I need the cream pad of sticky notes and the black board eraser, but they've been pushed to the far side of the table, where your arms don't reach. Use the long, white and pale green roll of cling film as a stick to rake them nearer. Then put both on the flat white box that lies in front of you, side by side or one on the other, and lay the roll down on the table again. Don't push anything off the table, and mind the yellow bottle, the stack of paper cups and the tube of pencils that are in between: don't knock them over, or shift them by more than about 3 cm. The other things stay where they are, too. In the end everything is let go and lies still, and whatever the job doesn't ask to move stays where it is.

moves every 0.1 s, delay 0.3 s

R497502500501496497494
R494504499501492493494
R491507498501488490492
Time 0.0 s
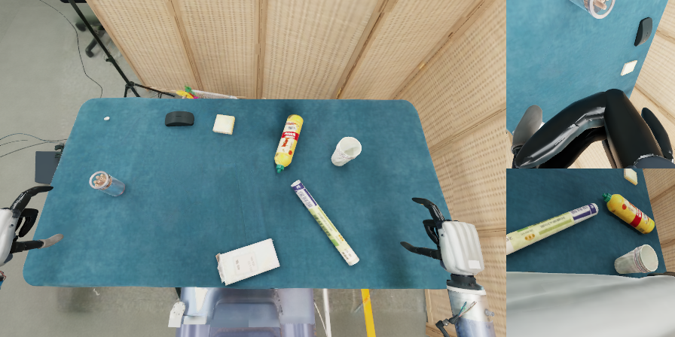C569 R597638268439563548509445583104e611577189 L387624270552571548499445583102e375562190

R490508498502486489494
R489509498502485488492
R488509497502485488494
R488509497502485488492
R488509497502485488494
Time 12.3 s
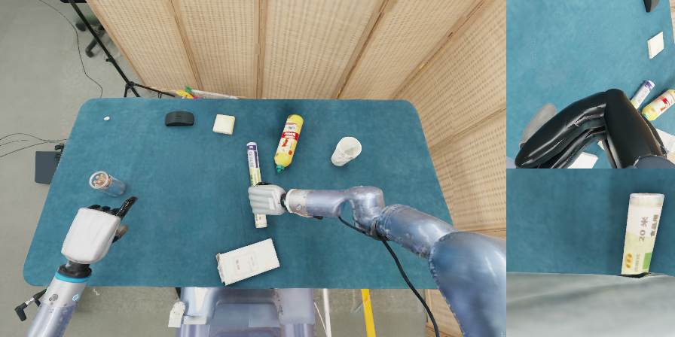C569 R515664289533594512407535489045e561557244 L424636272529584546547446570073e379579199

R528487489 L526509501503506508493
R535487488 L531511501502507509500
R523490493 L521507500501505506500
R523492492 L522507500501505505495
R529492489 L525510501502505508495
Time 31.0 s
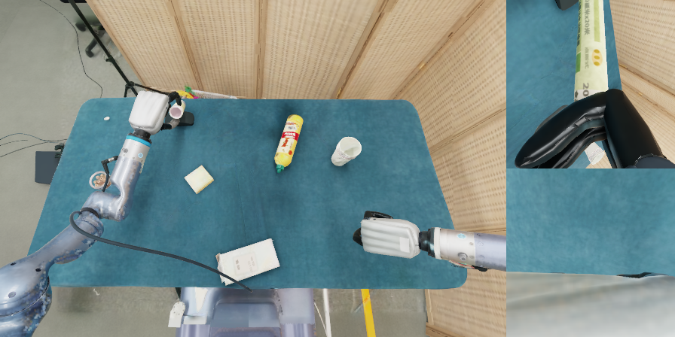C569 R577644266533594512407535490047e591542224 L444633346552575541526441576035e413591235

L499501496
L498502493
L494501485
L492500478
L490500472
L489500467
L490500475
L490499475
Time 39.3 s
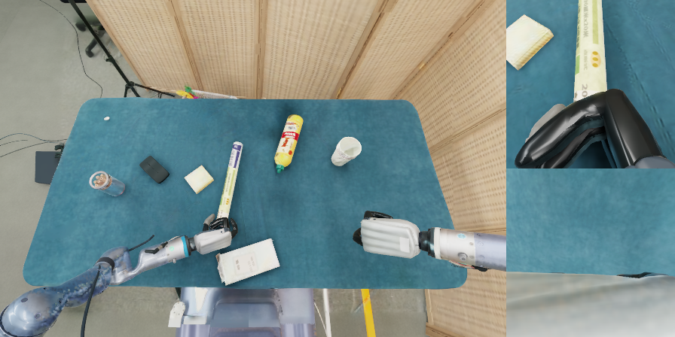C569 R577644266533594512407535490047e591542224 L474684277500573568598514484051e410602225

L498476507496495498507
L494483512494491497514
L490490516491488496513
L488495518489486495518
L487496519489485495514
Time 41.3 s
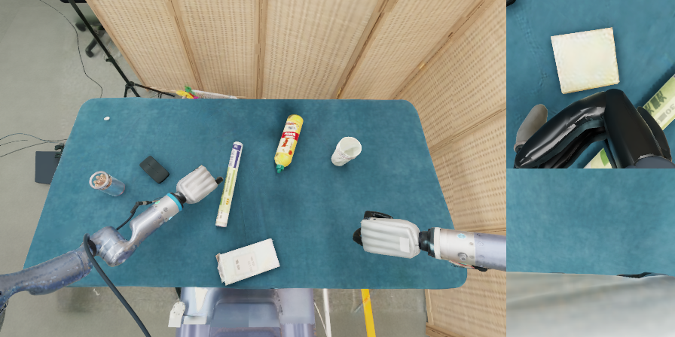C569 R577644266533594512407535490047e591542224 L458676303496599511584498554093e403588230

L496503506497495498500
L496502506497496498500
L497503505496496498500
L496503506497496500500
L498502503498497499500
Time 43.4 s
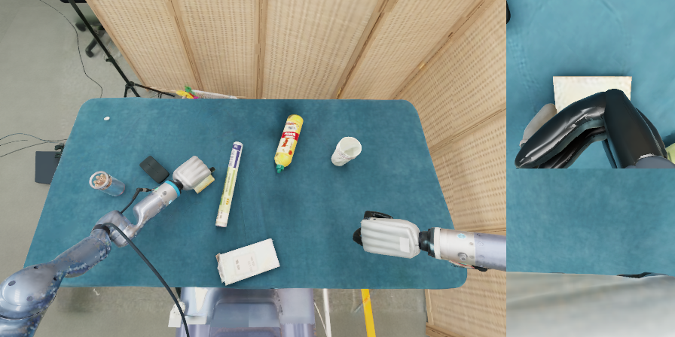C569 R577644266533594512407535490047e591542224 L451686312500600500576500565075e414595234

L500484500
L498475501
L497472501
L497483502
L498495501
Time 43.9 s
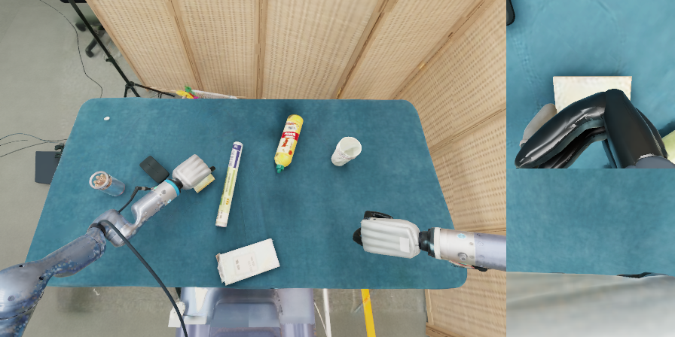C569 R577644266533594512407535490047e591542224 L451681312500600500577500564075e411591234

hold
hold
hold
hold
hold
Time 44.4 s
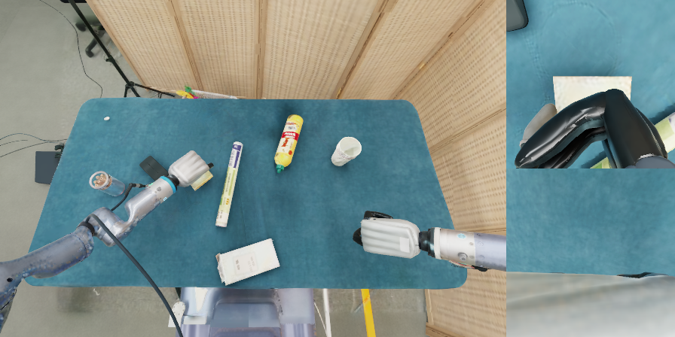C569 R577644266533594512407535490048e591542224 L451676312500600500576500565075e406586234

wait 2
L509498490500502500490
L518497479500504500490
L523497474499504499490
L521496474499503499490
L521496474499503499490
L521496474499504498490
L522496474499504498490
L522496474500504499490
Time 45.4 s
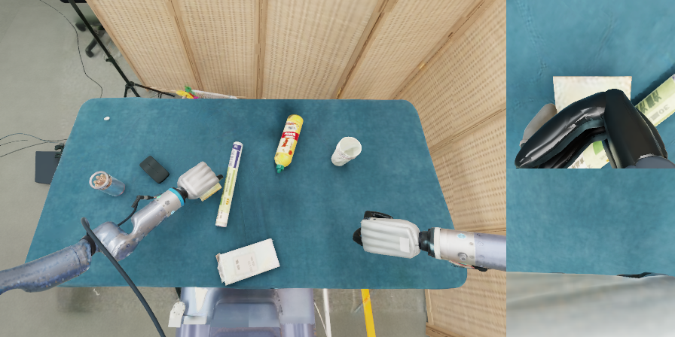C569 R577644266533594512407535490048e591542224 L461674301499600501581500559075e402586231

L523496474499503499490
L523496473499504499490
L524497472498504499490
L524498473499504499490
L525499472499504499490
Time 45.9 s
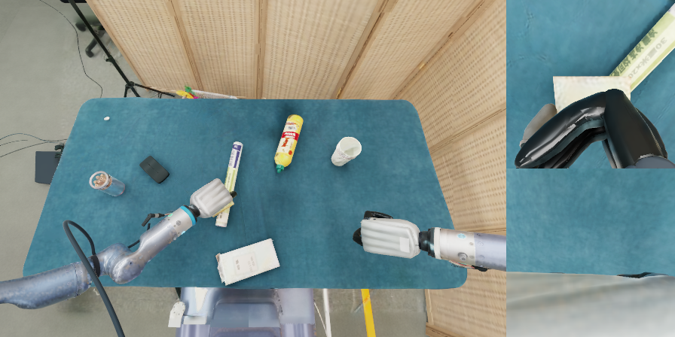C569 R577644266533594512407535490048e591542224 L471672289499600502585500552075e399587229

L524499473499505499490
L524501473499504499490
L524504473500504500490
L525505471499504499490
L524504472500504499490
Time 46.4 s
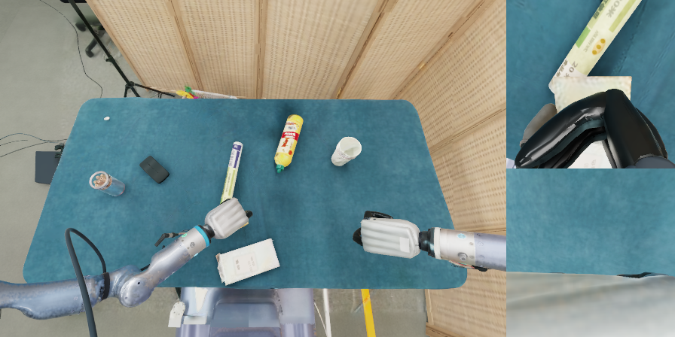C569 R577644266533594512407535490048e591542224 L484671274500600500590500544075e402588230

L524504473500505500490
L525505472499505500490e518510505
L523505474499504499490
L520506477500503500490
L516505482500503500490
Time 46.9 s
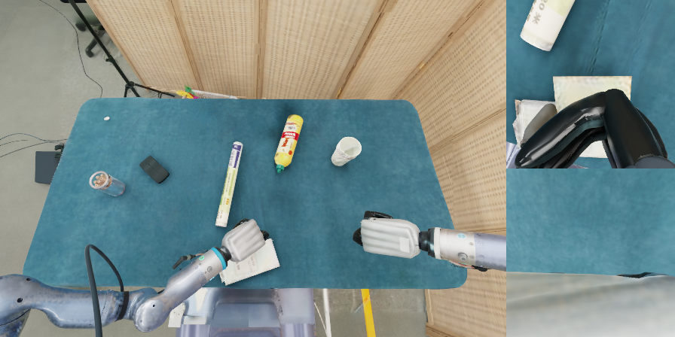C569 R577644266533594512407535490048e591542224 L496673260500600500593500537075e408594231

L513504484
L508503491
L505506495500501500490
L503508498
L503508496
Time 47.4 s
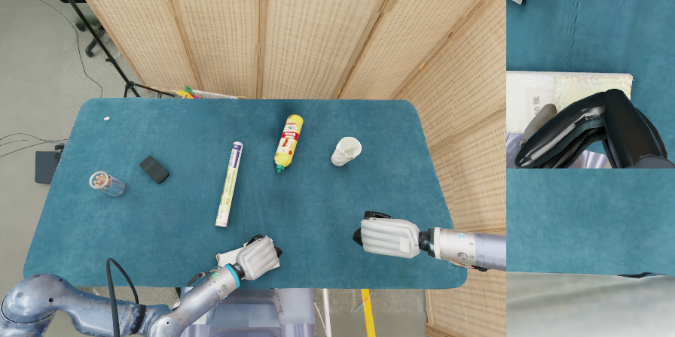C569 R577644266533594512407535490048e591542224 L504675250500600500595500532075e415599231

L503508495
L503507496
L503507497500502500490
L503507497
L502505497
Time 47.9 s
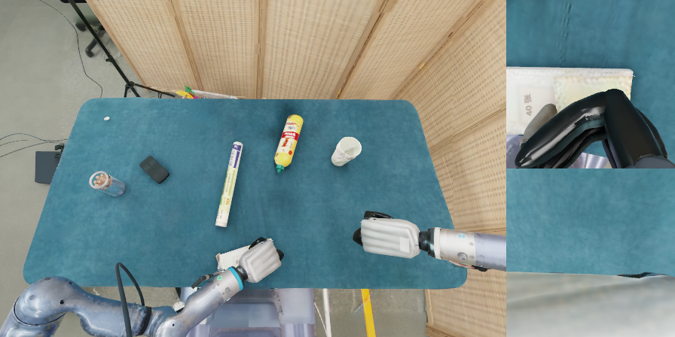C569 R577644266533594512407535490048e591542224 L506679249500600500595500532075e417602230

L501502497
hold
hold
hold
L500501500500500500517
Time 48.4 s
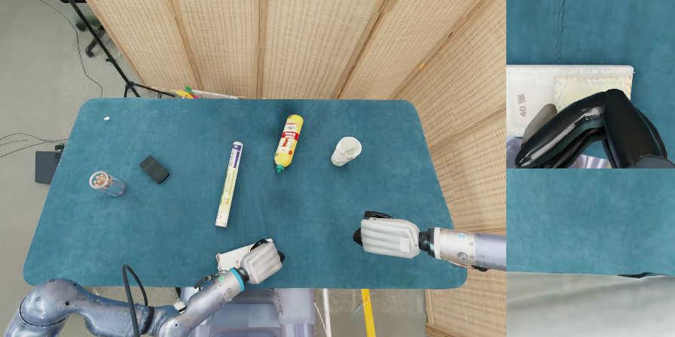C569 R577644266533594512407535490048e591542224 L507681248500600500595500530075e417603229

L500501500500500500517
L501500499500500500508
hold
hold
hold
L499491501
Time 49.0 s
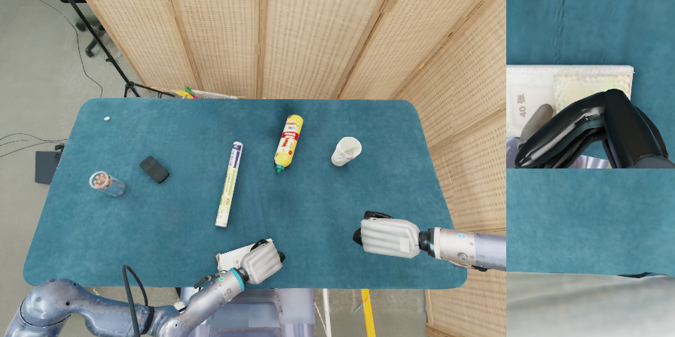C569 R577644266533594512407535490048e591542224 L507681248500600500595500530081e417603229

L497482502
L487480513501497500500
L477483520502494501500
L471489523502493501500
L471494523501494501500
L471496523502494501500
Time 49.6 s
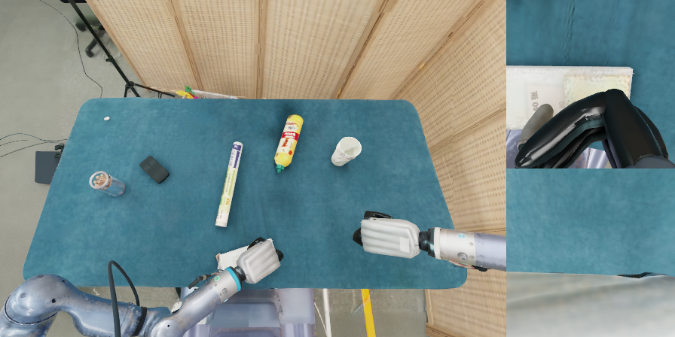C569 R577644266533594512407535490048e591542224 L503675250500600500595500532081e414599231

L472496522502494501500
L471497522502494501500
L471496523502494501500
L481498515501497501500e493490501
L481498515501497501500
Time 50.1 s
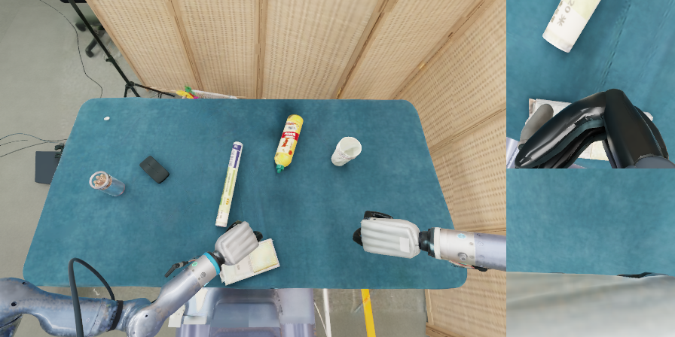C569 R577644266533594512407535490048e591542224 L489672261498600502590501543082e405593230

L476497520502495501500
L470497524502494502500
L481498515501497501500
L481499515502496501496
L475498519502495501500
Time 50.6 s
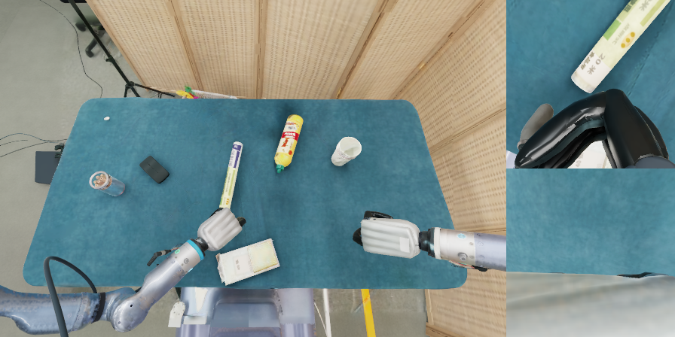C569 R577644266533594512407535490048e591542224 L476671270496600504586501551082e400588229

L469497524502494502500
L481498516502496502500
L482500514501496501500
L475501519501495500500
L469501524502494502500
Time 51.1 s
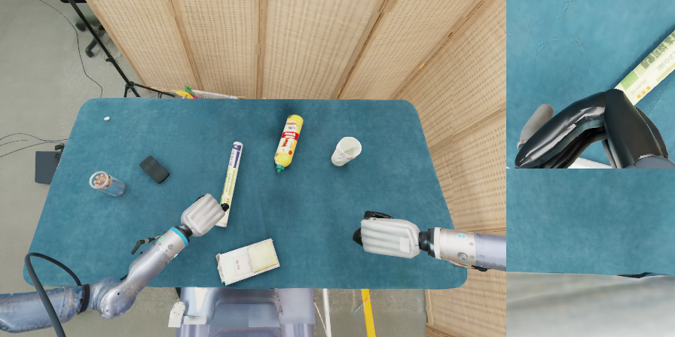C569 R577644266533594512407535490048e591542224 L465670279494600506582502558082e396584227

L481501514501497502500
L482501514501497501500
L475503519502495501500
L469503524502494501500
L482502514501497501500
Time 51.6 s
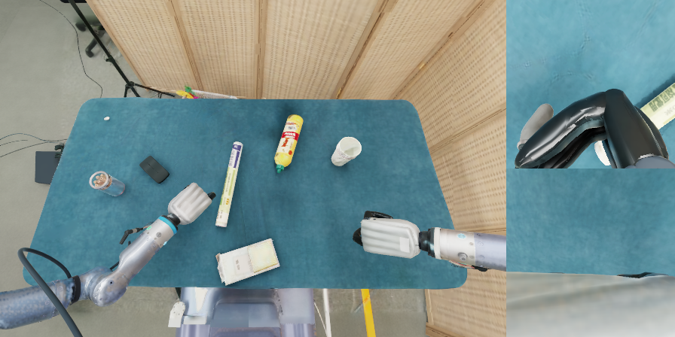C569 R577644266533594512407535490048e591542224 L454671287493600506577502564082e394583226

L482501514502497502500
L476503518501495501500
L470503522501494501500
L483502514501497501500
L483502514502497502500
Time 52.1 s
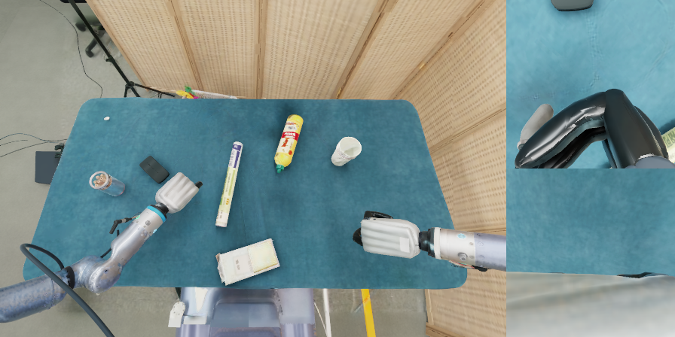C569 R577644266533594512407535490048e591542224 L442673296491599508571501571082e394583225

L478504518501495501500
L474502521502495501500
L484501514501497501500
L487502511501498501500
L488502512501497501500
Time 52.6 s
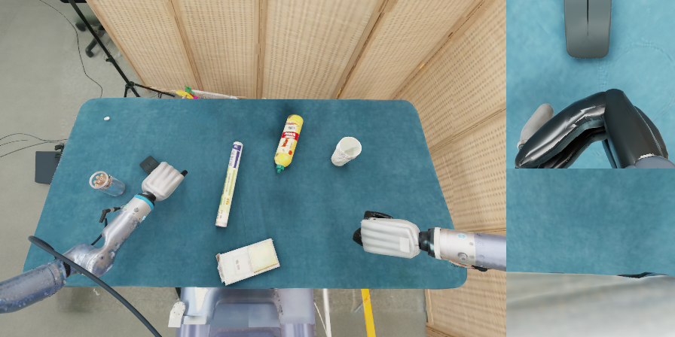C569 R577644266533594512407535490048e591542224 L431674304489599508565501576082e394584225

L487501511
L491501509500498500500
L492501508
L495501505
L495500505501499501500
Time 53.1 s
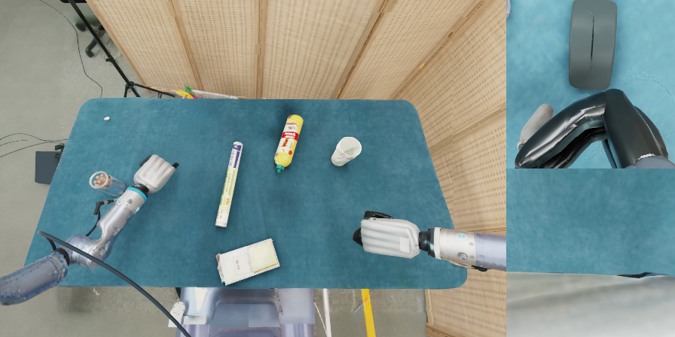C569 R577644266533594512407535490048e591542224 L423675310487599509560500580082e396586226

L495501505
L495501505
L494500505500499501500
L497500503
L500499502
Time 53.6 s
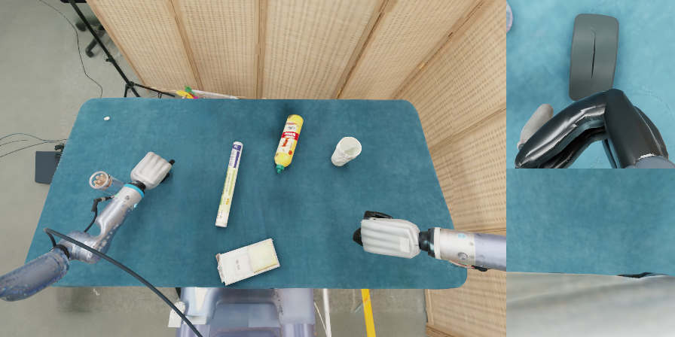C569 R577644266533594512407535490048e591542224 L419676313487599510558500582081e397587227

hold
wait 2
L496504504
L491510507
L491516507
L494518506
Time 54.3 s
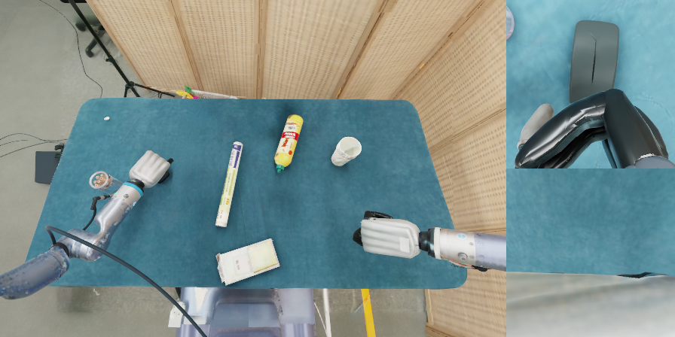C569 R577644266533594512407535490048e591542224 L417676314486599509557500582081e399588227

L498516503
L501513501
L502507500501501501460
L502502500501501501460
L500500500500500500476
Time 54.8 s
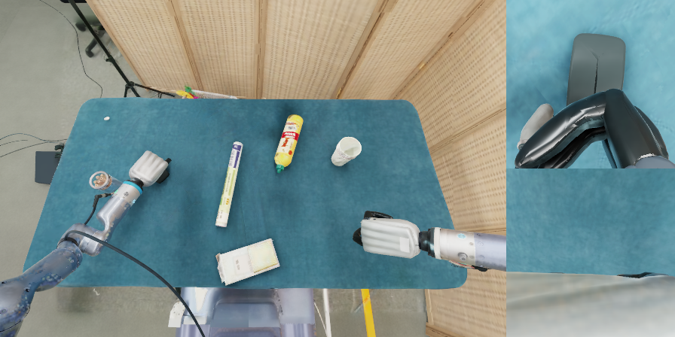C569 R577644266533594512407535490048e591542224 L413684317486599509557500582081e405595228

L499500500500500500486
L499500500500500500486
L499500500500500500486
L500492500
L500484500
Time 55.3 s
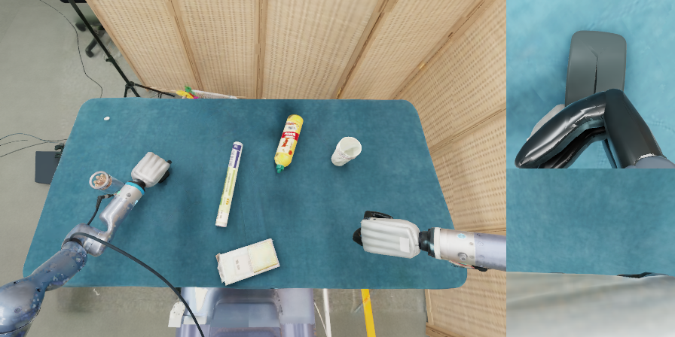C569 R577644266533594512407535490048e591542224 L413685317486598510557500582047e407597228

L498475501
L497472500
L497482501
L497495501
L499502499
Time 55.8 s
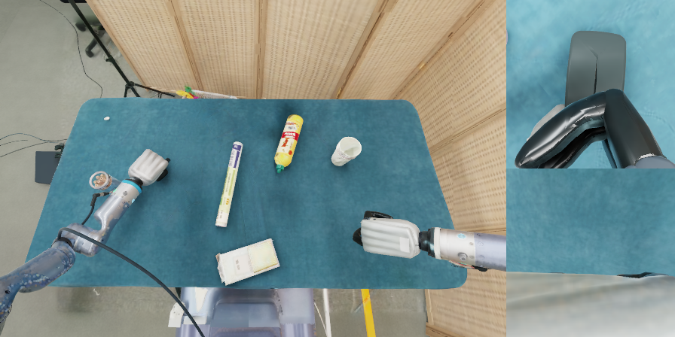C569 R577644266533594512407535490048e591542224 L414678317485598510558501581047e402590228

hold
hold
hold
hold
L509499489500503500490
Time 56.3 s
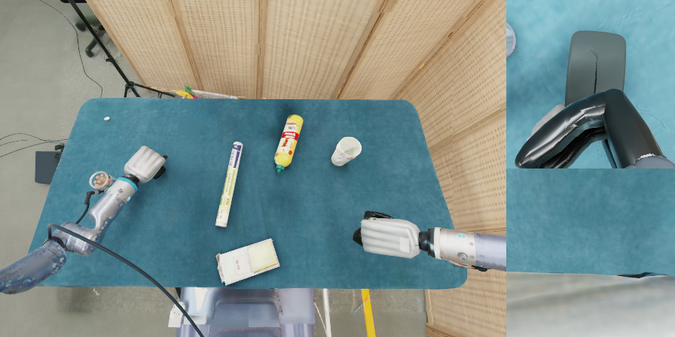C569 R577644266533594512407535490048e591542224 L414675317486598510557500582047e399586228

L519497478500505500490
L523495474500505499490
L521494476500505498490
L521495476500505498490
L522496475501506500490
L523496474500506499490
L522496474500505499490
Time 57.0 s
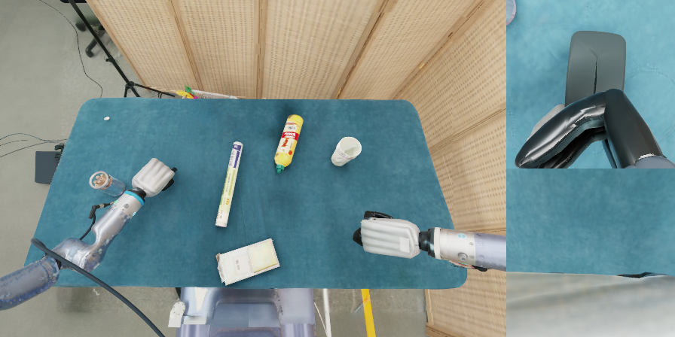C569 R577644266533594512407535490048e591542224 L424674306487598511565501576047e394584224

L512497486
L513497484500503499490
L519495478500505500490
L524497473500506500490
L513498485
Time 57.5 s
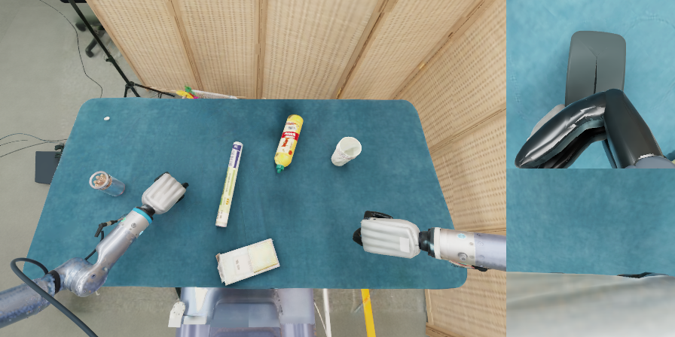C569 R577644266533594512407535490048e591542224 L434672294488598513572500569047e391583221

L513498485499503499490
L520496479500505499490
L524496473500506499490
L514497484500503499490
L515498484500503499490
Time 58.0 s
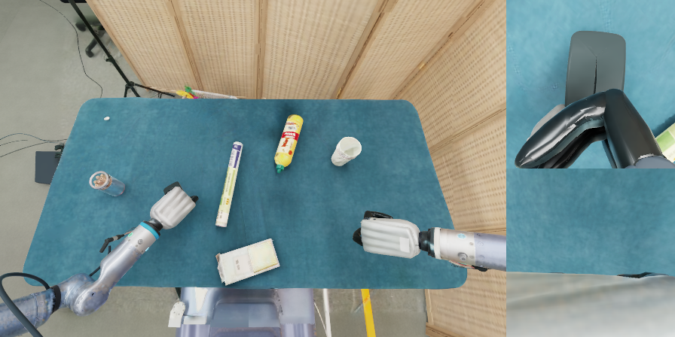C569 R577644266533594512407535490048e591542224 L444671284489598514578500563047e389583219

L520498478500505500490
L526500472499506499490
L514499485500503499490
L514500484500503499490
L520501478500504500490
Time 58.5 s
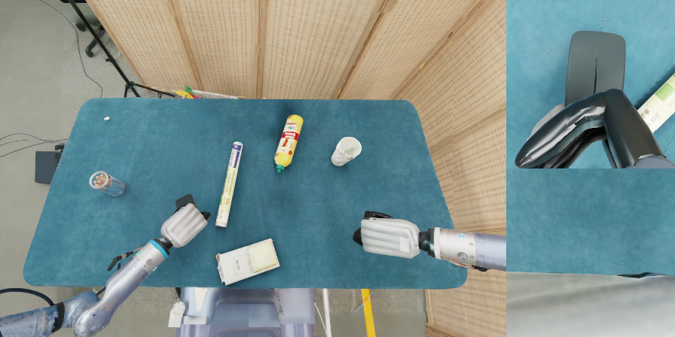C569 R577644266533594512407535490048e591542224 L454670272490598515583500555047e389584218

L526503472499506500490
L515502484
L515502484500502499490
L520502478500504499490
L525503471499506499490
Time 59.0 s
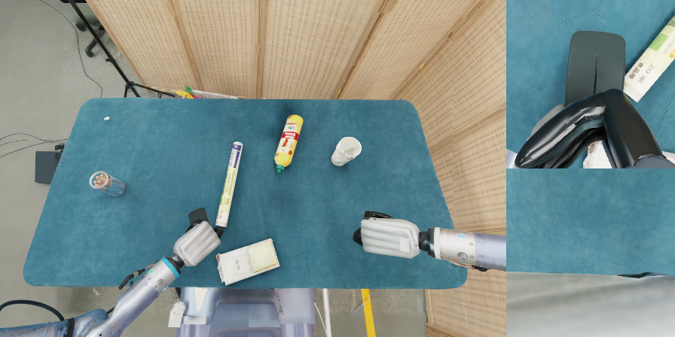C569 R577644266533594512407535490048e591542224 L463671262491598515588501548047e390589216

L515501484500503499490
L516501484500503499490
L520502479500504500490
L525503472499505499490
L515502484
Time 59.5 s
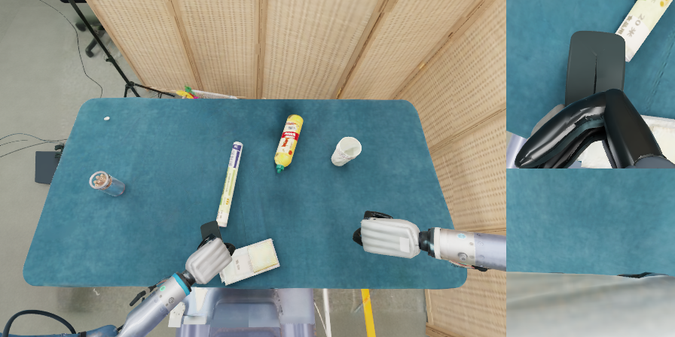C569 R577644266533594512407535490048e591542224 L472672252492598516591500542047e393594215

L514502485500503499490
L516503483500504500490
L516504481499504500490
L513503485
L508502491500501500490
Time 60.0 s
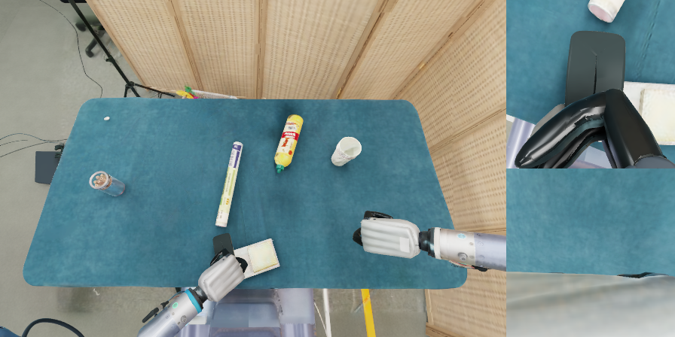C569 R577644266533594512407535490048e591542224 L480673243494598517593500536047e396600213

L504506495
L502508498
L503507497500501500490
L503506498
L503506497
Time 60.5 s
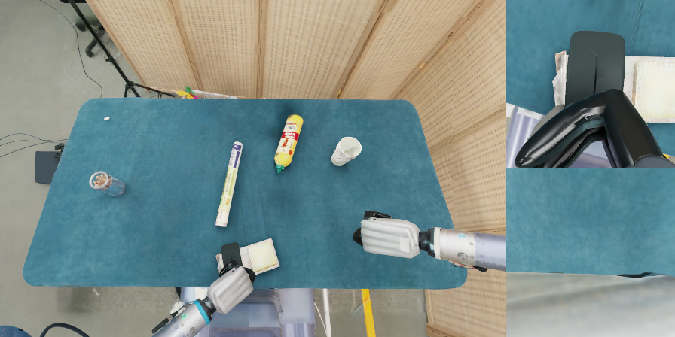C569 R577644266533594512407535490048e591542224 L486676237494598516595500532047e399604211

L504506497
L503506497
L502504498
hold
hold
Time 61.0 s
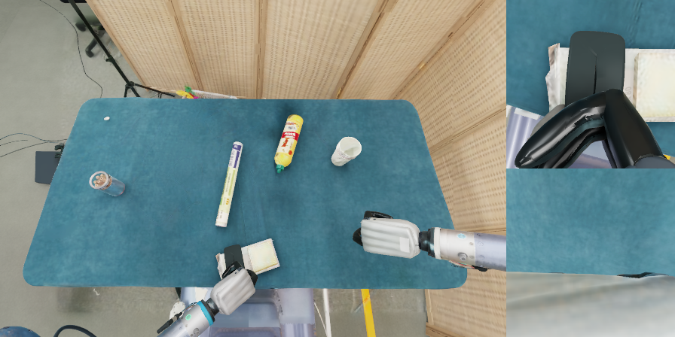C569 R577644266533594512407535490048e591542224 L488680235494598516595500531047e401607210

hold
hold
L500500500500501500519
L500500500500501500519
L499500500500501500510
hold
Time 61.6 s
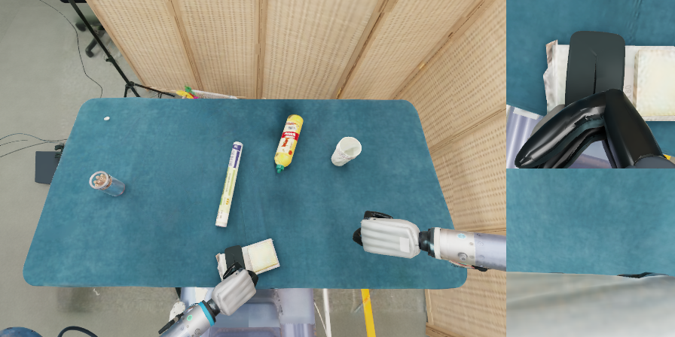C569 R577644266533594512407535490048e591542224 L488680235494599516595500531047e401607210

hold
hold
L499491501
L498482501
L490477506
L481477510
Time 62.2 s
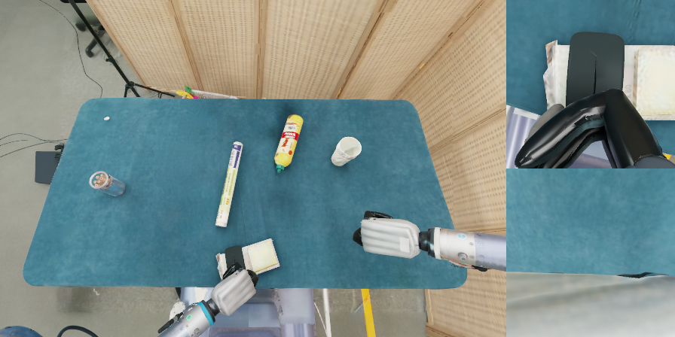C569 R577644266533594512407535490048e591542224 L488680235495598516595500530055e401606211

L473482514
L470487515
L471489515
L472488515
L471488515
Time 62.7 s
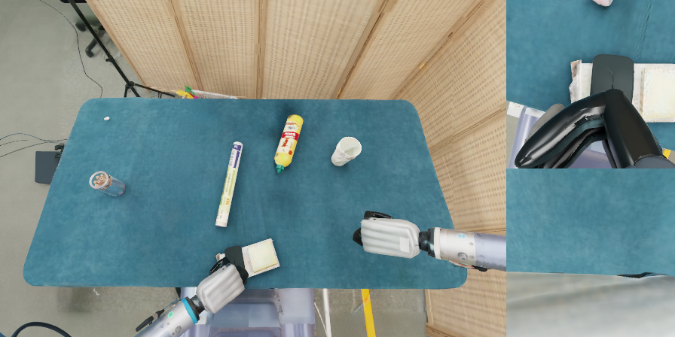C569 R577644266533594512407535490048e591542224 L479670239495599515595500531055e393595214

L472488515
L472482517
L472474519
L474468520
L477466520
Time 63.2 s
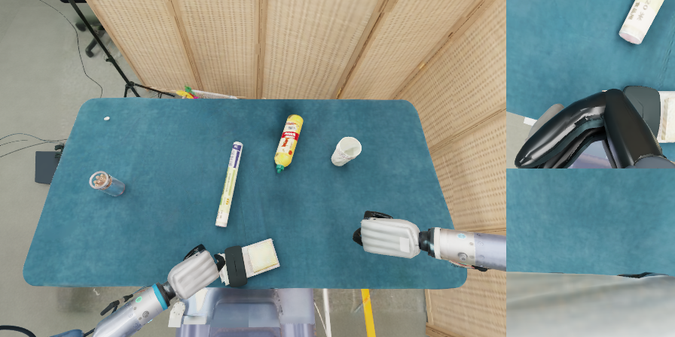C569 R577644266533594512407535490048e591542224 L464664246495599515595500531055e386579216

L488479512
L497492504
L501499499
hold
hold
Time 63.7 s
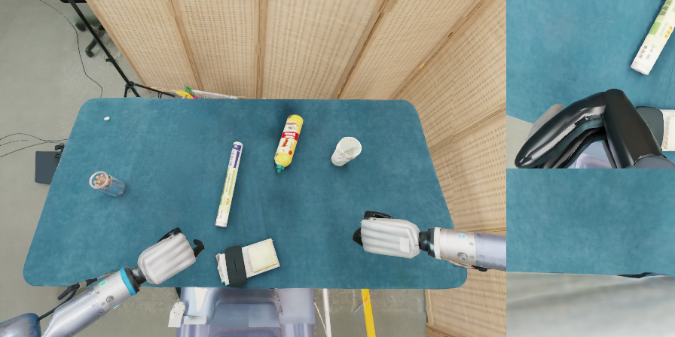C569 R577644266533594512407535490048e591542224 L453652254494598516595500530055e384561218

hold
hold
hold
hold
hold
